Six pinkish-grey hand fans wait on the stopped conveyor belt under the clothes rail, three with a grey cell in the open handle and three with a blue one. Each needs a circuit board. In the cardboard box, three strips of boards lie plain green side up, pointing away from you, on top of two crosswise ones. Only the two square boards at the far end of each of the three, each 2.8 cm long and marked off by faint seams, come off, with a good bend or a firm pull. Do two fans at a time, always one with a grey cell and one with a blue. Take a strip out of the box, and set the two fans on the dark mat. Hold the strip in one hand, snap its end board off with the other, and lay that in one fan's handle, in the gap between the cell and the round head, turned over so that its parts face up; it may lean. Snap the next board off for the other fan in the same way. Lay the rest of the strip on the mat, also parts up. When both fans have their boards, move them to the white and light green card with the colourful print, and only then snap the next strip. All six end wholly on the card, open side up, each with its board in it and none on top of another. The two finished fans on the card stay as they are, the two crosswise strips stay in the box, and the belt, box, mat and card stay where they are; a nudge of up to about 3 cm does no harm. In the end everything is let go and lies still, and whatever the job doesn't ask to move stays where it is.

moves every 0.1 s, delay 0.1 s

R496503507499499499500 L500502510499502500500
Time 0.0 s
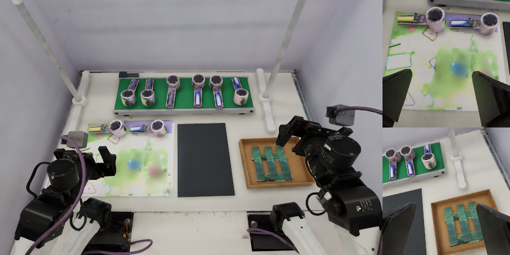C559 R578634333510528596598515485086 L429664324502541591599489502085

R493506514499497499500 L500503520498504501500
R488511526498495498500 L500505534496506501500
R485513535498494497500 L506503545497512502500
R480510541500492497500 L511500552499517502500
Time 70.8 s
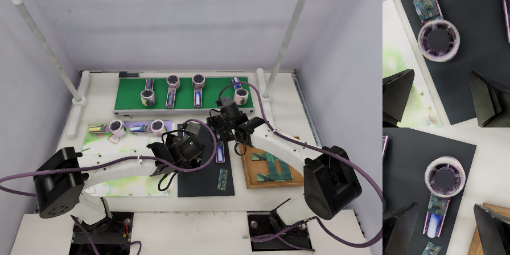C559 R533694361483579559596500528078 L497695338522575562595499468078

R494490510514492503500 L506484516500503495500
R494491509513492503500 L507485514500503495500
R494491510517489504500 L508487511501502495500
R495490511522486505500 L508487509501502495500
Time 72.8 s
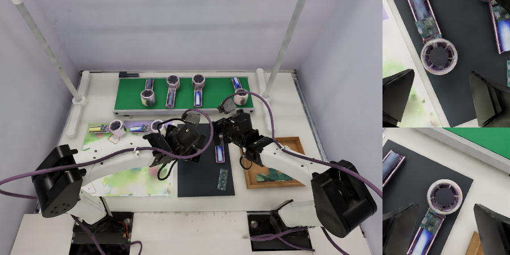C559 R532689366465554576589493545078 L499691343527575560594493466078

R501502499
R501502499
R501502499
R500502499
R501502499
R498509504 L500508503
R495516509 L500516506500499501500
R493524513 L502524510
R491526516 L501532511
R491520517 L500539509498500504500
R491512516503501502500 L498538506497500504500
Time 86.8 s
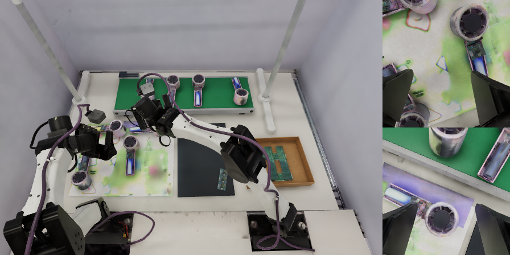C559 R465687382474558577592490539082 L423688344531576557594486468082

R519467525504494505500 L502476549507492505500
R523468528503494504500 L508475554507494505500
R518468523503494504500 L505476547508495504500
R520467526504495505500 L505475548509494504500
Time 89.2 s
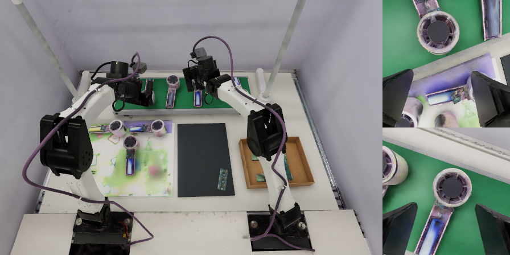C559 R510684426475555579594493534082 L451685397530576558594488467082

R500486512503495501500 L502482525508496502500
R501487512503495501500 L503482525508496502500
R499487510503495501500 L502482523508496502500
R498488505502494501500 L500483520508496502500
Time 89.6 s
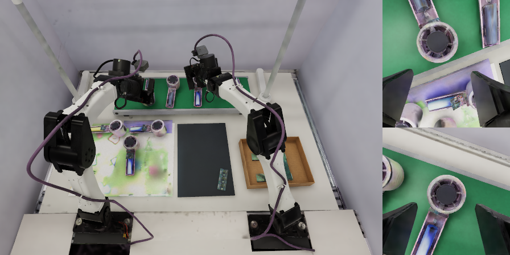C559 R511684429475554580594493534082 L453685400530575559594488467082

R496489504502494501500 L499483517508496502500
R495488503502494501500 L498482517508496502500
R495488503502495501500 L498482517508496502500
R495488503502495501500 L498482517508496502500
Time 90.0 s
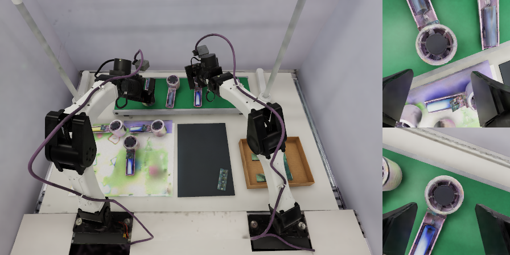C559 R511684429474554580594493535082 L453685400530575559594488467082

R496489503502496501500 L498483515507497502500
R497493501501497501500 L498488511506498502500
R499498500 L499495506503499501500
hold
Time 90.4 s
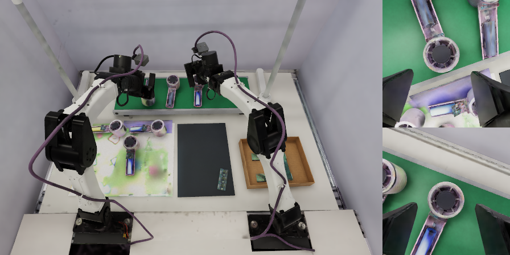C559 R510681430471552580592494538082 L453681404527572564595492469082

hold
hold
L501502499
L500502499
L500501499
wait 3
R499507504 L502509502
R499513509 L505517506
R497521512 L507525510
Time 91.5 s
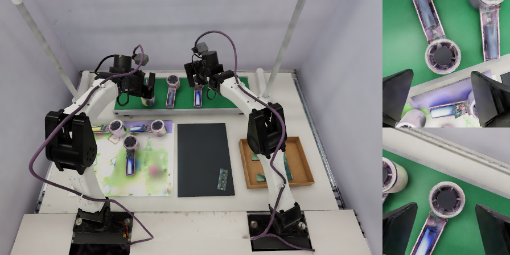C559 R510681430470553580592494539082 L453681405526572565595493470082

R497524513 L507528511
R497522513 L506526511
R496514512 L504521509
R495505512504499501500 L503518507
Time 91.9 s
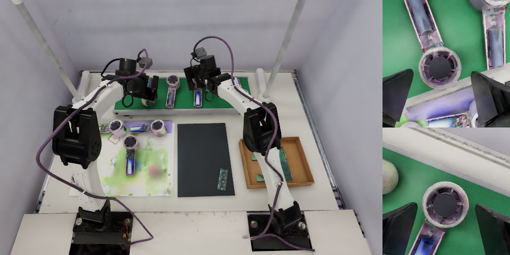C559 R510691433471556578592494538082 L455689408527572564595492469082

R496498510505499502500 L502513504
R496496509505499502500 L502512502
R496497508504499501500 L501512501
R496501508503499501500 L501514501
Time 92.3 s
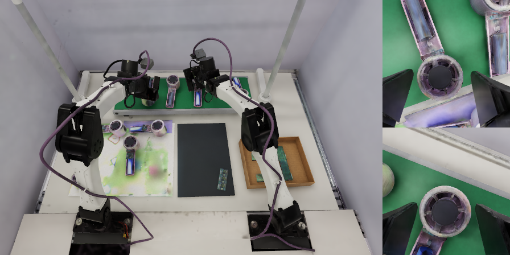C559 R509693434471555578592494538082 L456691410527571565595493469082

R496504508 L501516501
R497506507 L501517501
R497503505 L501514500
R498499504 L501510499
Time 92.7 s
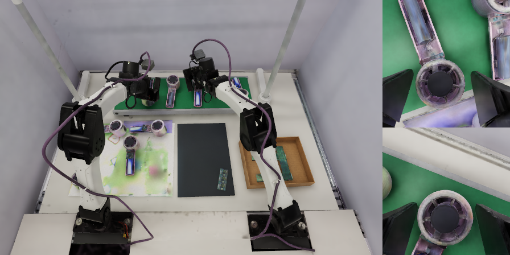C559 R509695436471555578592494538082 L456694412527571565595492469082

R498495504503499501500 L500507498
R498494504503499501500 L500505497
R498494504503499501500 L500505497
R498494504503499501500 L500506496
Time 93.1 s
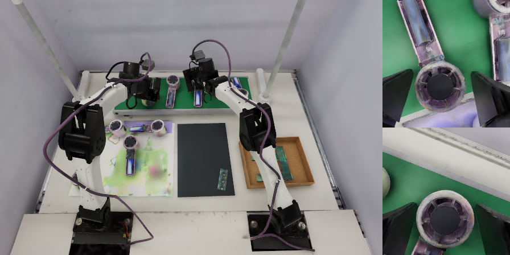C559 R509696436471555578592494538082 L456695412527571565595492469082

R498494503503499501500 L500506496
R499495502 L499505496
R499497501 L499502498
hold
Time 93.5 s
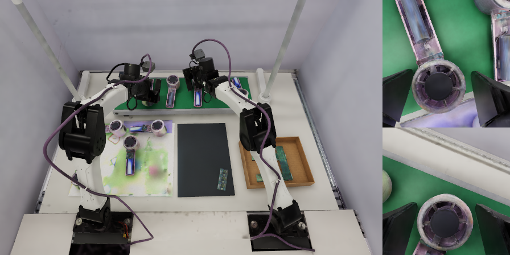C559 R508695437470553580592494539082 L456696411527572564595492469082

hold
R501501498
R501502498
R501502498
R501501498
R501502498
R501502498
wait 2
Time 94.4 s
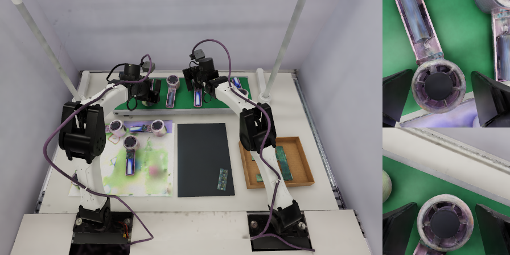C559 R508695437470553579592493539082 L456697411527572564595492469082

R500496500
R500496501
R499496500
R500496500500500500470 L500499500500500500470
R500496500500500500470 L500499500500500500470
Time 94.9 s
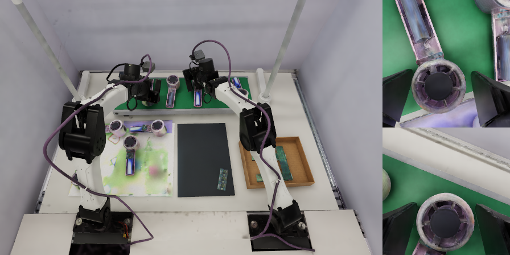C559 R508696437470553579592493539079 L456697411527572564595492469079

R500496500500501500477 L500499500500500500477
R499496500500500500494 L500499500500500500494
R500496500500500500494 L500499500500500500494
R499496500500500501494 L500499500500500500494
R500490500500500500460 L500494500500500500460
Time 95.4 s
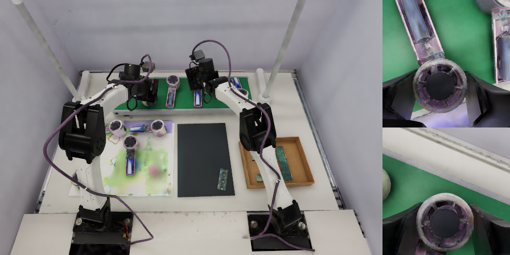C559 R508696437470553579592493539059 L456697411527572564595492469059

R500483499 L500489499
R503466491 L501477490
R505450483 L502465482
R508442475503499501490 L504459470
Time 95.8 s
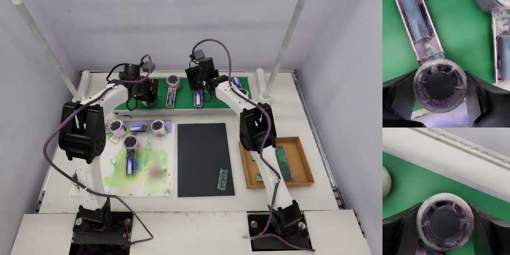C559 R509694435471556577592493539059 L456696409526573563595492470059

R509436470504498502490 L506455463502501500490
R509441469504498502490 L508460459
R505460476502498501490 L507472467
R506481472500498500490 L509481467499501500490
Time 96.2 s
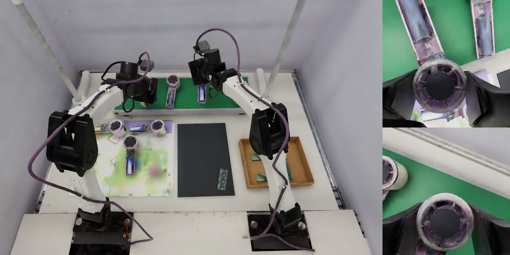C559 R512673427469551580592494540059 L458683399527571564594493468059

R508497467498497499490 L511486465
R511504459497497499490 L514487457
R506494472501497500490 L511486467
R504488474505497502490 L515486469
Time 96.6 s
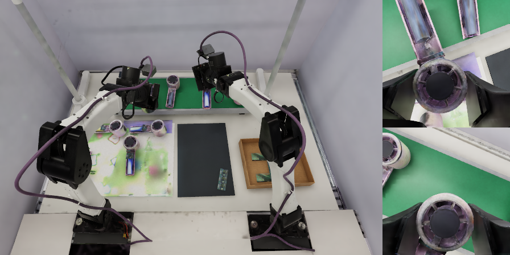C559 R517676417470558576591494541059 L461682389528573562594492467059

R504490473507497503490 L517490471502499500490
R507503463505497502490 L521497464
R505503471504497502490 L519496471
R502502474505497503490 L519493474
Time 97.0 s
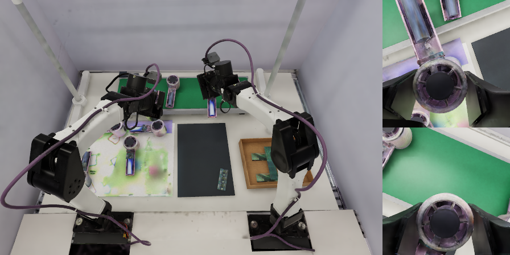C559 R521677406470558576591493541059 L467680379529574561593493465059

R501502473506496503490 L519493474503498499490
R503509465505496503490 L522497469502498500490
R501506471505496502490 L520496475
R499508475506497503490 L520499479503498499490
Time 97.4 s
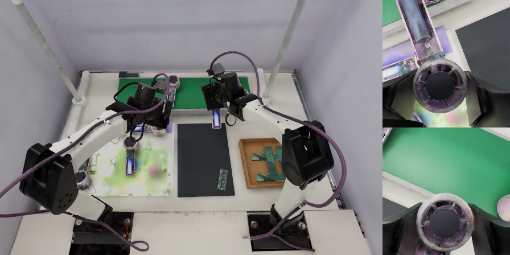C559 R525681394468558575590494543059 L476680367530574561592493463059

R498513477506497503490 L520504481503496500490
R501524472505498502490 L523510477502496500490
R500520478504498502490 L522505483503497499490
R500519480505498502490 L522508489504496498490
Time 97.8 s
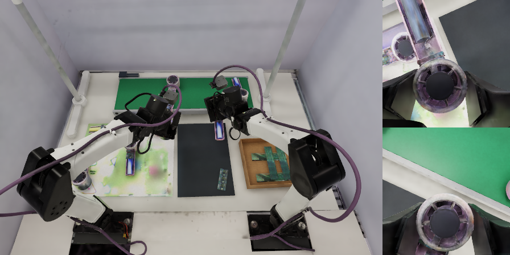C559 R527688385467558574589494545059 L483685358530575559592494462059

R500518482506499503490 L522511493505495498490
R502523477506499503490 L527517492505495498490
R501519481505499503490 L525516493504497498490
R499515487505500503490 L524520496503496499490
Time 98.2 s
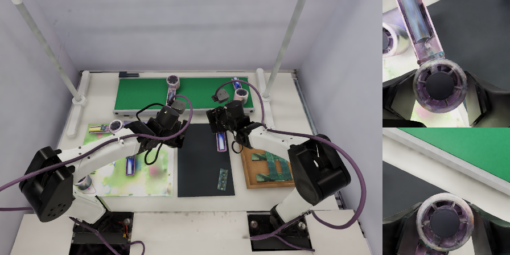C559 R529695378466557574589494546059 L488688353530574560592493462059

R498510494506500503490 L521521498503495499490
R497509495506500503490 L522521497504496499490
R499510494505501502490 L520520496503497499490
R498508495504501502490 L514513500503496499490
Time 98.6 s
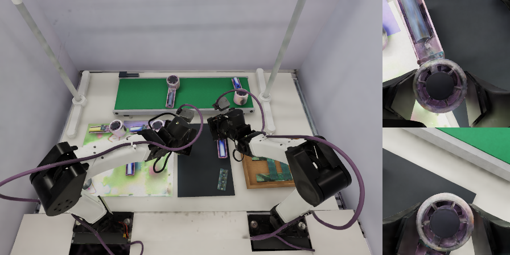C559 R530700375465556575588494546059 L495695350530574560592493462059

R498507498503501502490 L511510503504496499490
R498506499503501501490 L509509504504496499490
R499506500 L508511503503497500490
R500509499 L506511502503497500490
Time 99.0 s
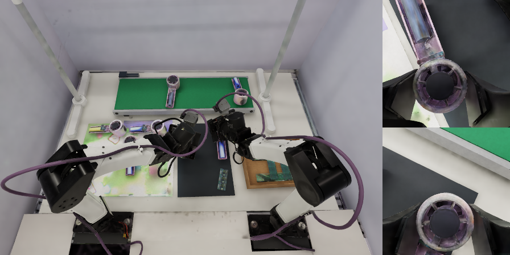C559 R529700375464553576588494547059 L498698348530573561593493463059

R500511498 L505510503503497501490
R500512497 L505509502503498501490
R500512497 L504509504502498501490
R501513497 L502509504502498500490
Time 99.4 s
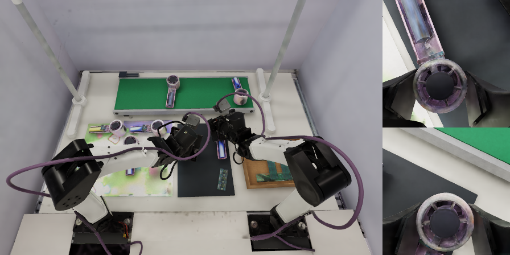C559 R529699375463552577588494546059 L500701348530573562593493464059

R501513497 L500507504502498500490
R500513497 L500506504502498501490
R501512497 L500504504502498501490
R500508498 L501503505502498501490
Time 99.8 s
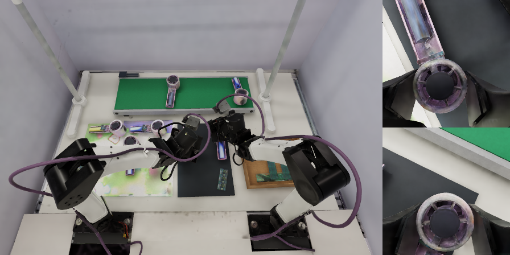C559 R529701374464552577588493546059 L500702347530573561593493464059

R500502500 L500502505502498501490
R500498502 L501502505502498501490
L500501504
L501500503
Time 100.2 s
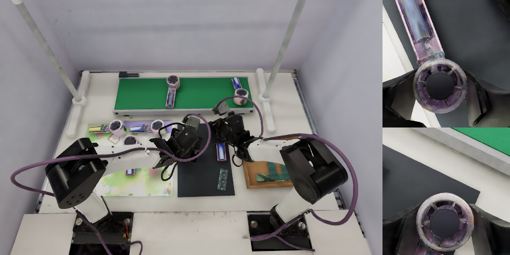C559 R529702374465552577589492546059 L500704348528573562593494465059

L501498502
L502497502
L502498501
L501498501
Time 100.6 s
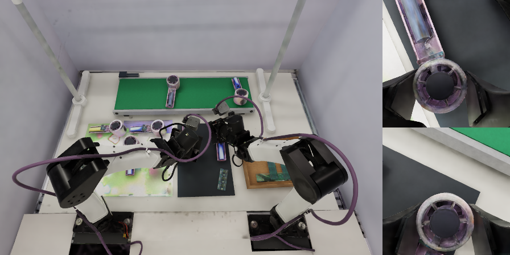C559 R529702374465552577589493546059 L500703349528572563594494466059

L502498500
L502498500
L502498500
L501498501
L501498501
L501498501
L501498501
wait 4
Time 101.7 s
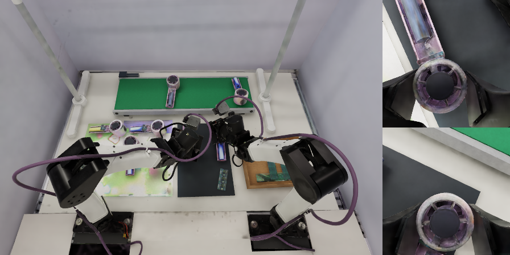C559 R529703374465553577589493545059 L500703349528572564594494465059

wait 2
R499502500 L499504500
R499505500 L499507499
R499507501 L499510499
R499509501 L499511500
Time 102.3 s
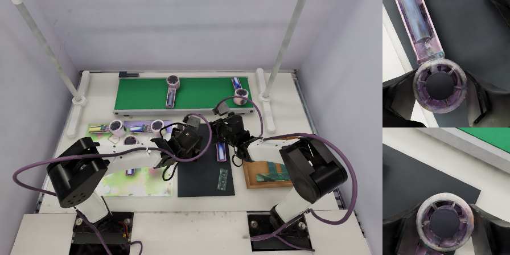C559 R529704374465554577589493546059 L500703349528572563594494465059

R499505501501500501517 L499509500500500499517
R499501501502500502517 L499508499501500499517
R499499501502500502516 L498506499500500499516
L496508497
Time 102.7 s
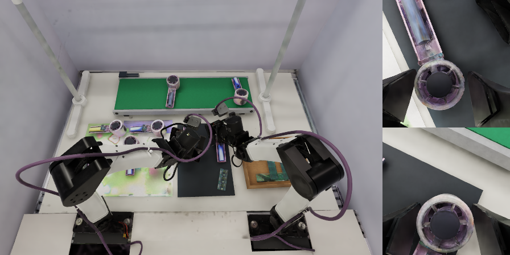C559 R529705374465554577589493545073 L501704350529571564594493465073

R500502498 L494510496
R500503498 L494510496
R501504497 L494510495
R502500496 L494505494
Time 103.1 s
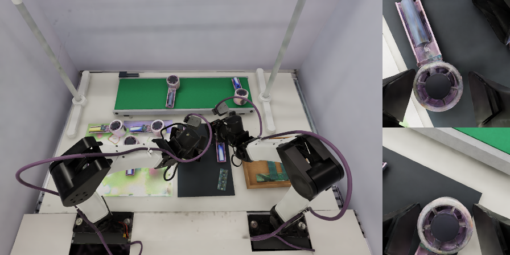C559 R529704375464552578589493545074 L501704349529571564594493465074

R503497494 L496498495
R504482492 L496483494
R505468489 L495470491
R505455488 L495456490
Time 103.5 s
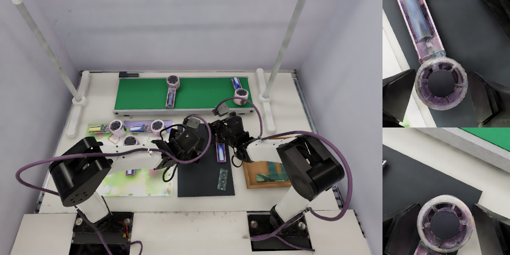C559 R530703374465553577589493545074 L499705348527573563594495466074

R505447489 L498444490
R509452484496502499500 L501444495502499495500
R513457478492505498500 L500451496502498492500
R523472469488507497500 L497464497502496489500
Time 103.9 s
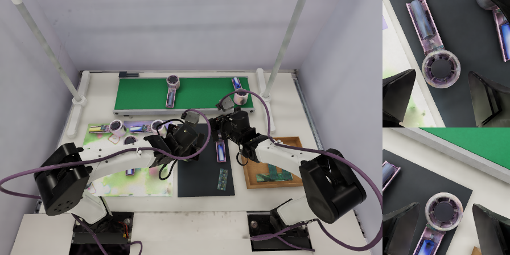C559 R531688370464552578589495544074 L499691347531570564593491466074

R531486463486510496500 L498471499502496486500
R537497460484511496500 L499474500503495484500
R542506461484512495500 L500479499503496482500
R545511461484512495500 L501480502503496481500
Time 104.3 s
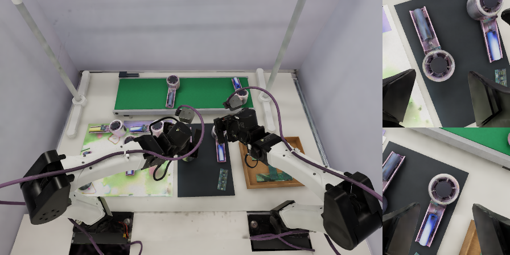C559 R536683362468558575592498540074 L499685346535565567593482468074

R548516461484512495500 L502479504503495480500
R539518466486510495500 L504480505503496482500
R538519465486509495500 L505478504504497482481
R537519464485508496500 L505478504504497481481
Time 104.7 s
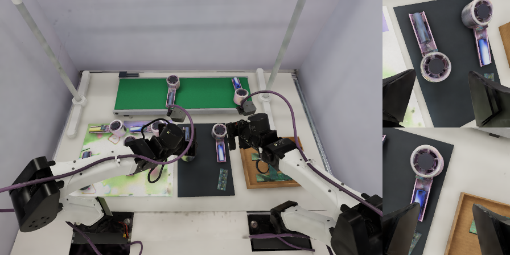C559 R547685354477566571595501530074 L498683346540559570591470473072

R542519461485510496500 L503477504504496480486
R534515465487507497500 L503478504504497482500
R533517467486507497470 L504477504504497482500
R535520469484506497470 L504476504504497481500
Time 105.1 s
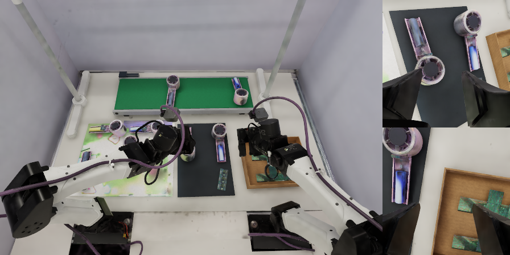C559 R558688347485573567598501520071 L498680346545551573587458475056

R542524469483508497478 L504476504504497480500
R531520472486504497500 L503479503504498484500
R528519477487502497500 L503480503504498487500
R524517483488500498500 L504482503503499490500
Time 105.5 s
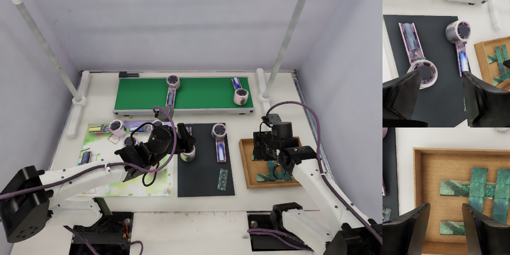C559 R569693342494580560600502508045 L498677347549543576582448477056

R526518487488500498500 L503484502502499491500
R525518487488500498500 L501486502502500492500
R518515487490498498500 L500488501502500493500
R512511488492497499500 L500489501502500494500
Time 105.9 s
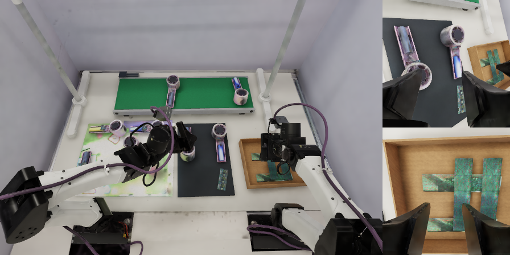C559 R577697341497584554600502502045 L499675347550540577579443478056

R509509489493497499500 L501489501502500495500
R508509489493497499500 L501490501502501496500
R508509490493498499500 L501491501502501497500
R508508490493498499500 L500492500501501497500
